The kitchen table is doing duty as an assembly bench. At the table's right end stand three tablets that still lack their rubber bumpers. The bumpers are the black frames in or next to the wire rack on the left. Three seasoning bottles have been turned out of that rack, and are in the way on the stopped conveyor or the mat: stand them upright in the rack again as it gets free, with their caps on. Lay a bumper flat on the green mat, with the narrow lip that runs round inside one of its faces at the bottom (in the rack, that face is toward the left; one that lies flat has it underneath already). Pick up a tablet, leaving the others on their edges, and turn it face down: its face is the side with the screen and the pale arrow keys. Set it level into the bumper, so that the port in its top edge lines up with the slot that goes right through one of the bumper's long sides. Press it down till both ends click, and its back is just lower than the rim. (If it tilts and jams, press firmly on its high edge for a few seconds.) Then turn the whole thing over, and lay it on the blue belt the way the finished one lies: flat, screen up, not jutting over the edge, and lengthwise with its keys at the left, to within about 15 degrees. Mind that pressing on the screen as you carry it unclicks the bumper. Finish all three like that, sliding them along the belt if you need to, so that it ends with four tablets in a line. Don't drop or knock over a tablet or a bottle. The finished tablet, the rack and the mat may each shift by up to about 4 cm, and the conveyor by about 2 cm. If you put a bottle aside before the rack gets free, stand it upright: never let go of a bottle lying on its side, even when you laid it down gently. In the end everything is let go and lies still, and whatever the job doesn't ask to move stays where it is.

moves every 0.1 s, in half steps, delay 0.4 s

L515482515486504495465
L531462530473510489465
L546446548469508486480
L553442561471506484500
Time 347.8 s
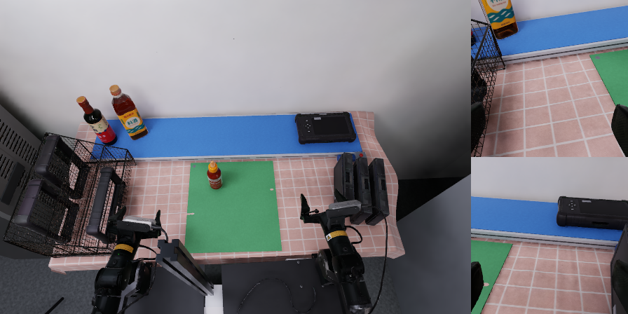C559 R559702338489526596599496512100 L419707327504540591599513490100

L542460548479500487500
L538476536482498491500
L533482528488494495500
L546484534484492495500
L550480541484490495500
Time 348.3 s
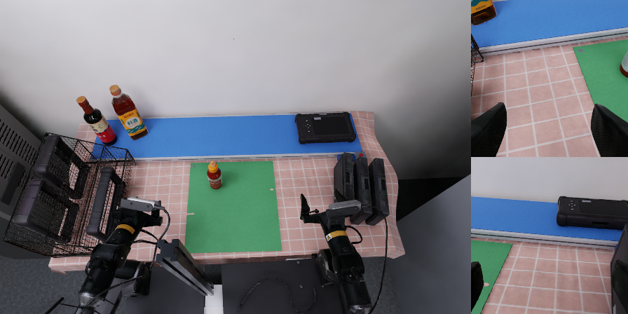C559 R559702338489526596599496512100 L425701333512559580598504483066

L562482543484490495500
L570488542484488497500
L572492542484486497500
L576496534486486497500
L581500526488486499500
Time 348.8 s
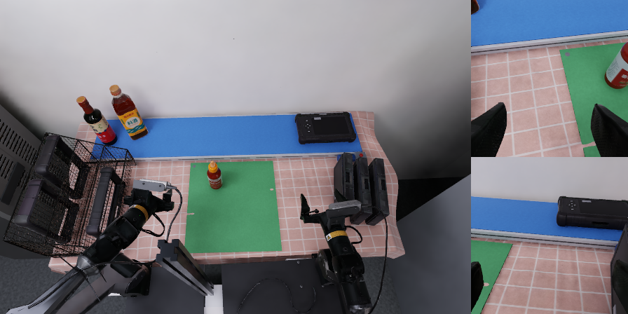C559 R559702338489526596599496512100 L434698341512567573599500484066

L581502520490486499500
L579502520494484500500
L579504522496484500500
L573506522496484502500
L551502515498488502500
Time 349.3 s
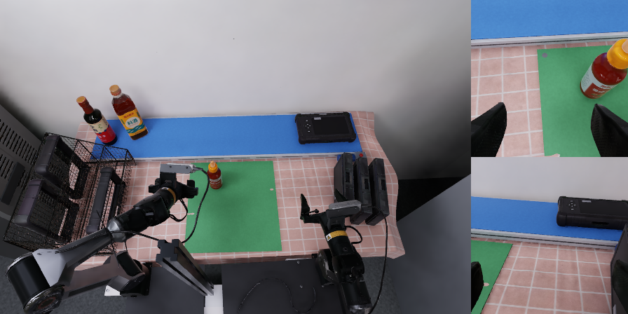C559 R559702338489526596599496512100 L451698348507576565600499491066

L535504520500488502500
L527504525500488502500
L525504529502488500500
L523502525502490500500
L517502521502492500500
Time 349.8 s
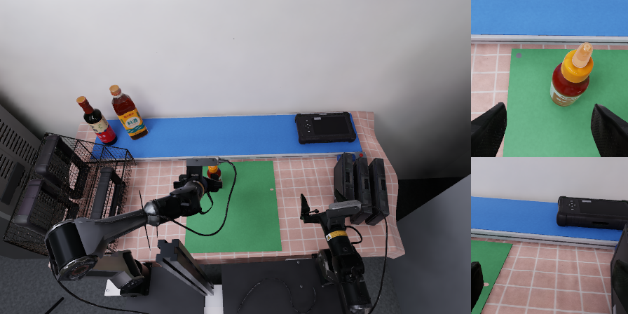C559 R559702338489526596599496512100 L466700352501578562600499499066

L513500519502492502500
L511500517502492502500
L509498516502492500500
L509498516502494500500
L509498514
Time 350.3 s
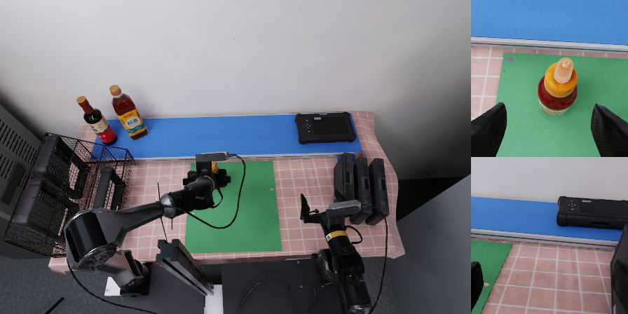C559 R559702338489526596599496512100 L471702356498578562600500504066

L505496510
L502496506
L500496504
L500496504
L500494504
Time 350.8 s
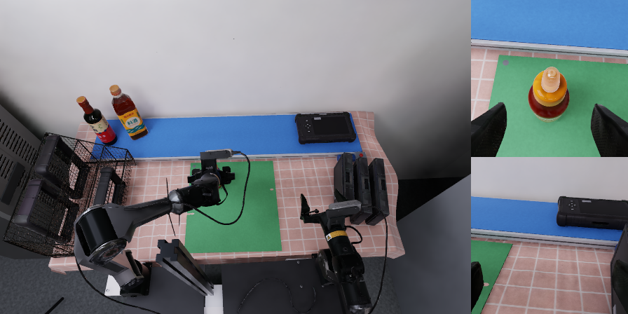C559 R559702338489526596599496512100 L473703359496578562600500506066

L498494504
L498496504
hold
hold
hold
hold
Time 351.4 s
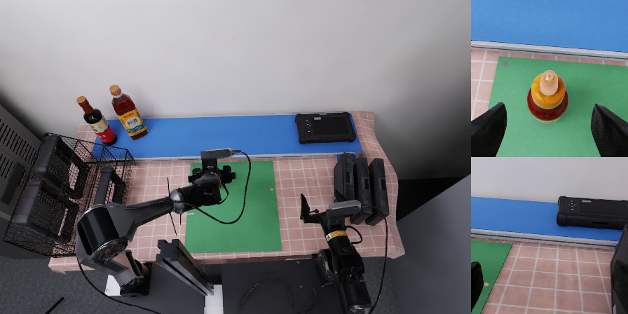C559 R559702338489526596599496512100 L474703359495578563600500507066

L499516516
L496532532500498500500
L496544544
L500548548
L502534532
L503518514
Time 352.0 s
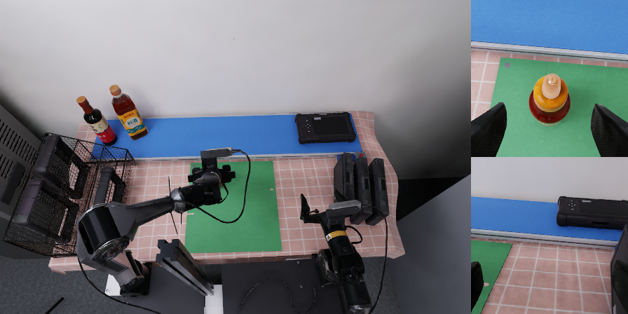C559 R559702338489526596599496512100 L473704361494578563600501509066

L506506502
L504504498
L504504498500502498460
L504504498500502498460
L502504498500502500460
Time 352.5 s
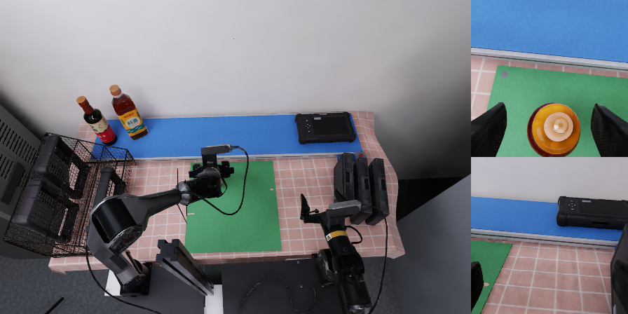C559 R559702338489526596599496512100 L472710367492577563599501510066

L500504498498500500468
L498504498498500500470
L498504498498500500470
L500504498498500500470
L500504498
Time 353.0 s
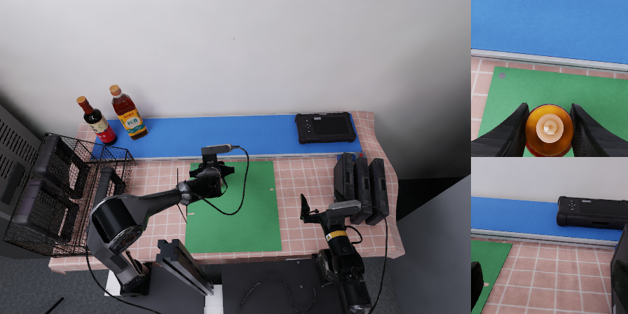C559 R559702338489526596599496512100 L472710368494577563600500510031

hold
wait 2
L500476498
L498450500502500500490
L498428500
L500406502
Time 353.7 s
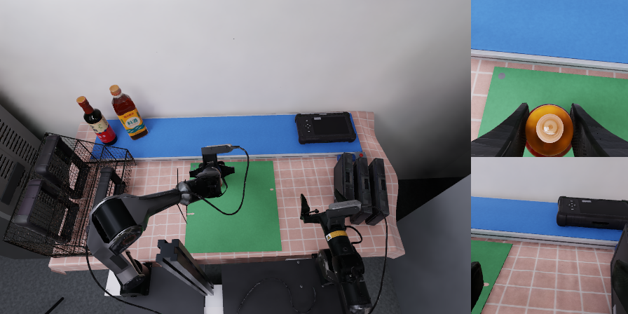C559 R559702338489526596599496512100 L472710368494577563600501509031

L502414508508500498490
L504436508508500496490
L502458506506500498490
L502464506506500498490
L504464508508500496490
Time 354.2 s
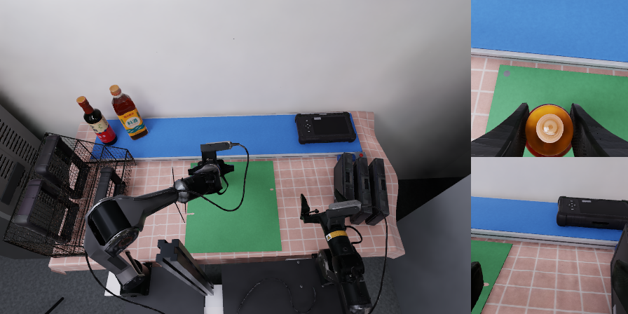C559 R559702338489526596599496512100 L472705367493579561600502509031

L504464508508500496490
L504468508508500496490
L502478506
L500488504
L500496502
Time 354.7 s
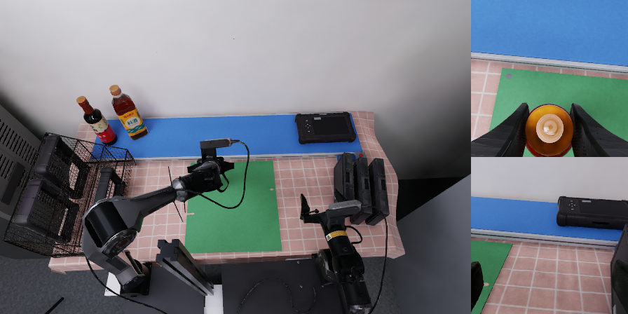C559 R559702338489526596599496512100 L472702367493579561600501509031

hold
hold
hold
L474488507498494500490
L447474511496488500490
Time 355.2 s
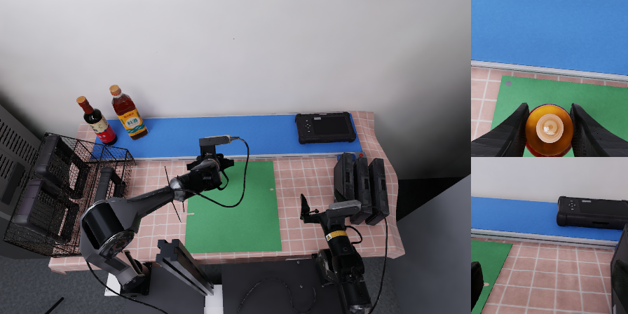C559 R559702338489526596599496512100 L472699368494577563600500509031

L437472513496486500490
L427472514496484500490
L425474514496484500490
L431478510494486500490
L431476510496484500490
L427474512496484500490
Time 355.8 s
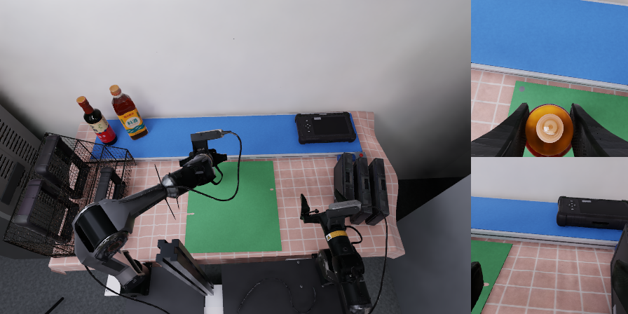C559 R559702338489526596599496512100 L465694369490578562599500515031

L433476511496486500490
L431472510496486500490
L429470510496484498490
L437472511498486498490
L433472511498486498490
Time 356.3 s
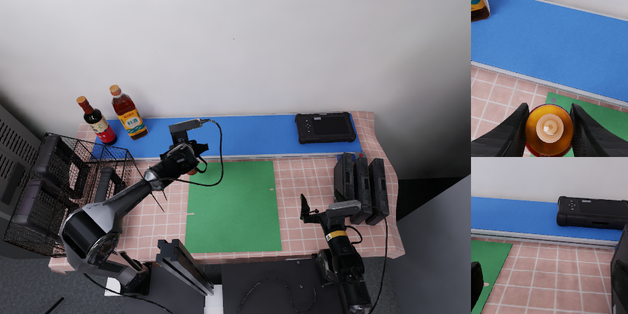C559 R559702338489526596599496512100 L450688372482579559596501527031

L429474510498486498490
L435476509498486498490
L431476508498486498490
L429476508498486498490
L435480509498488498490
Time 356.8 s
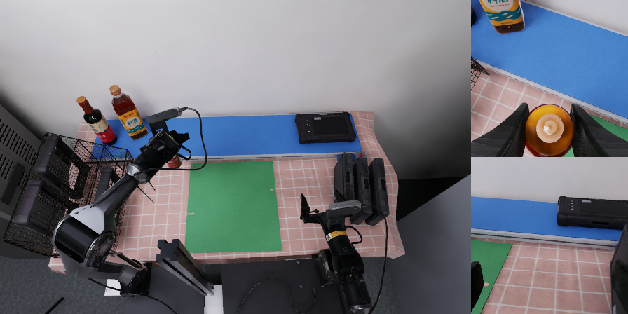C559 R559702338489526596599496512100 L435682375476579556593501538031

L433476509500488498490
L431470508500486498490
L437472509500488498490
L435472509500488498490
L431474510500486496490
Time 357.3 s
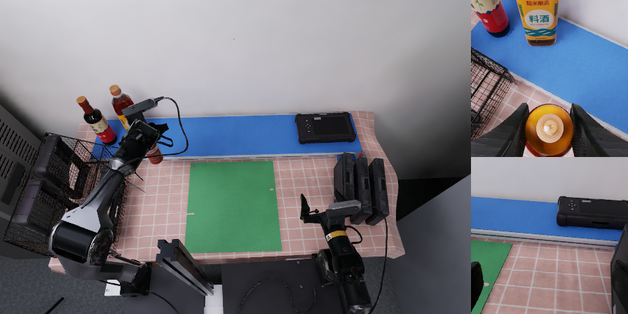C559 R559702338489526596599496512100 L420676376470580553588501548031

L437478511500488496490
L433488511500488498490
L433498511498490498490
L435504511498490498490
L457506512498494498490
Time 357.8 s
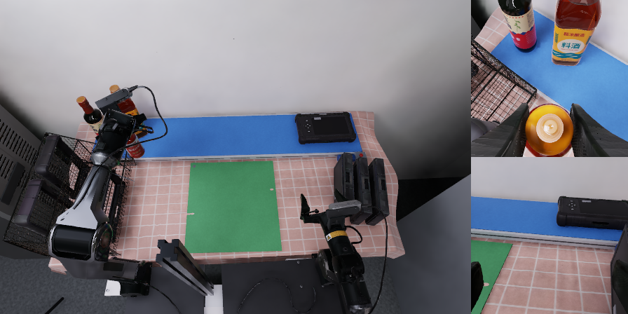C559 R559702338489526596599496512100 L405668377465579550582500558031

L465510510498496498490
L469512510498496498490
L469512510
L471512511500498498490
L477512511500498498490
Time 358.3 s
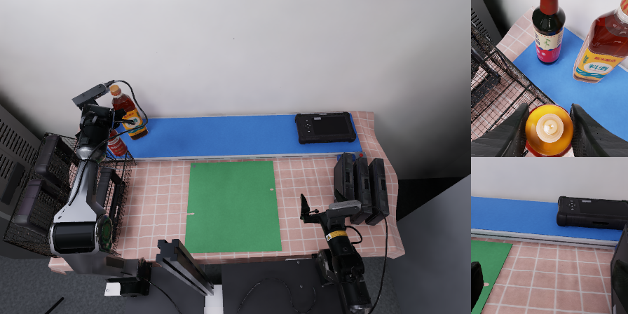C559 R559702338489526596599496512100 L392666377460579547576500564031

L485508513
L489508515
L487508515502500498490
L485508515
L483508515
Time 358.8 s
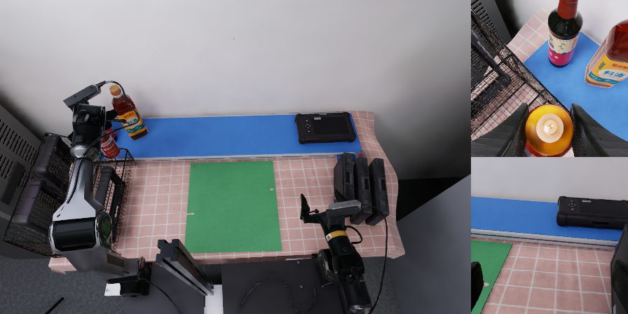C559 R559702338489526596599496512100 L386667376459580543574502567031

L489508515
L495506516
L501506516
L501506516
L501506516
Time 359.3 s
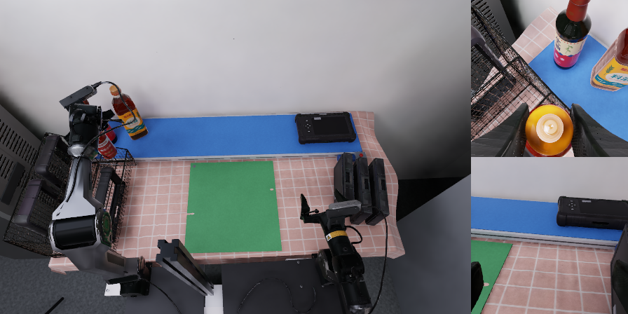C559 R559702338489526596599496512100 L383668376458581542573502569031

L501508516
L501506512
L500502508
hold
hold
hold
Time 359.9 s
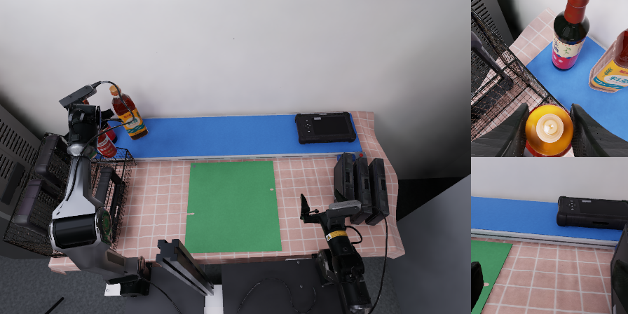C559 R559702338489526596599496512100 L383668378459580543573501568031

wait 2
L502512498500498504490
L504524496502498506490
L502552496
L502570496
L502556496
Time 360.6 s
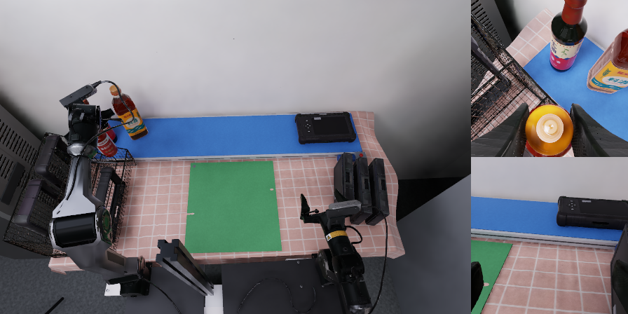C559 R559702338489526596599496512100 L383669378459580544574500568031

L502558498
L504562498
L504554498
L504550498502502500490
L502546498
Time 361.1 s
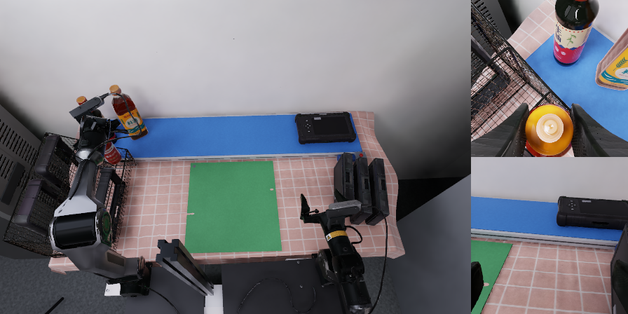C559 R559702338489526596599496512100 L382681378457580543573502568031

L502544498
L500542498
L500536498
L500524496
L500520496
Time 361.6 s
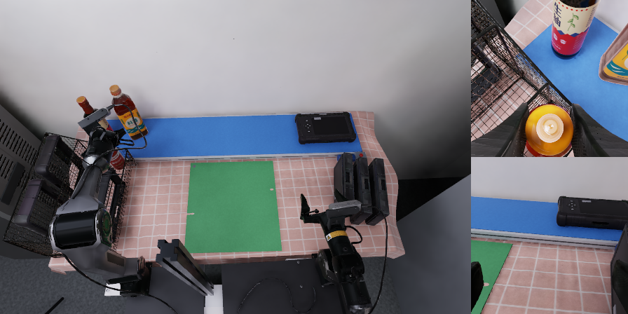C559 R559702338489526596599496512100 L383692378458579545574501568031

L500520496
L500520496
L502522494
L502524494
L500522494
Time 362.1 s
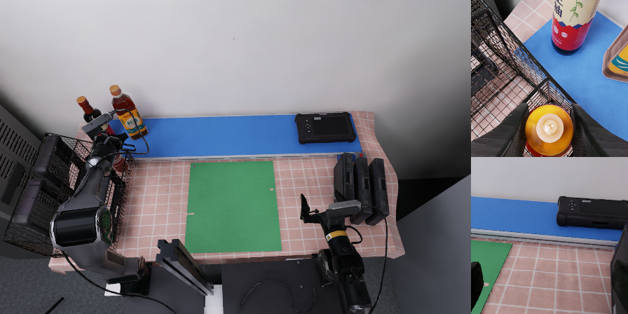C559 R559702338489526596599496512100 L383697378458579545574501568031

L502516494
L502510494
L502508496
L502508494496498500490
L502508494
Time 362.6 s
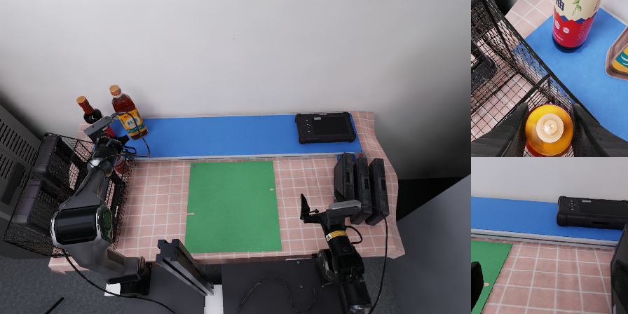C559 R559702338489526596599496512100 L382700378458579545574501568031

L502508494
L500506494
L498506494
L498504496
hold
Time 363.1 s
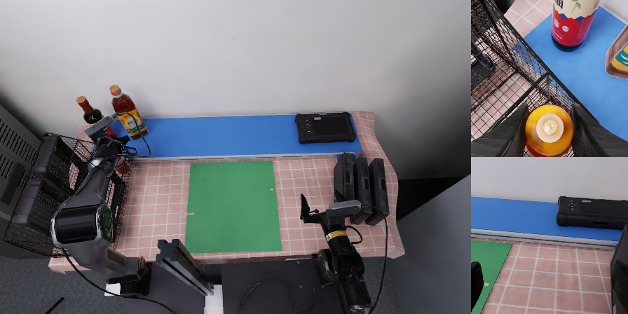C559 R559702338489526596599496512100 L383700378458579545574501568031

hold
hold
hold
L500500500500500500522
L500500500500500500522
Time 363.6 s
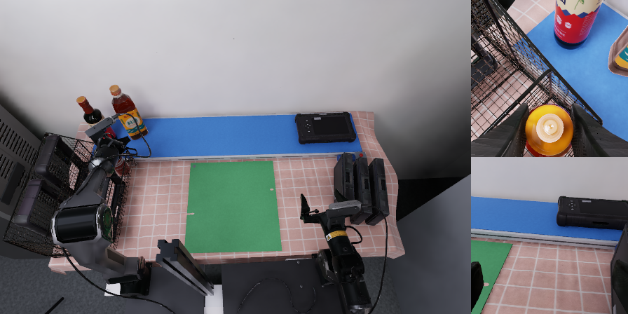C559 R559702338489526596599496512100 L383701377457579544573502568031

L500500500500500500518
hold
hold
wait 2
L519466473498504500500
L539432446494508500500
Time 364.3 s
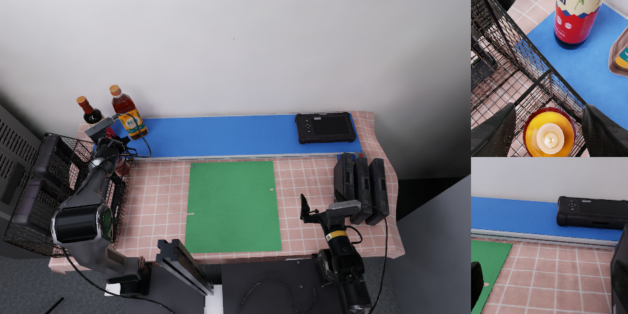C559 R559702338489526596599496512100 L383701377457579544573502568052

L538430424488522499500
L530446417482532497500
L517472437484530497500
L508488432482532499500
L502492422480534499500
L501496436482528499500
L502498432482532499500
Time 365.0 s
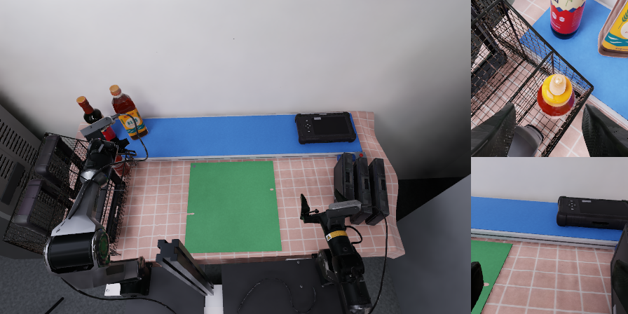C559 R559702338489526596599496512100 L389688367463581545581504559052

L500500424482536499500
L501502438484530499500
L503510440486532497500
L501518442486530497500
L499520440486532497500
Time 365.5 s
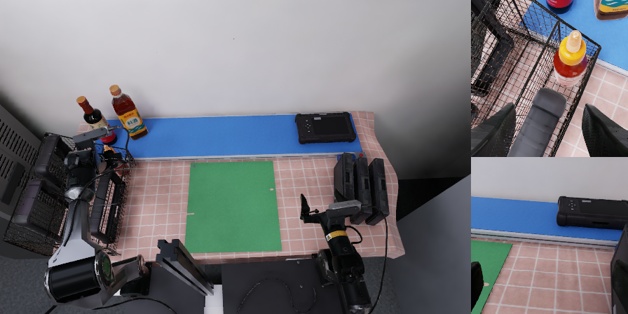C559 R559702338489526596599496512100 L388685354472586543591509541052

L501520448488528497500
L502520458490522497500
L504518468492518498500
L505516474494516498500
L505514478496512498500
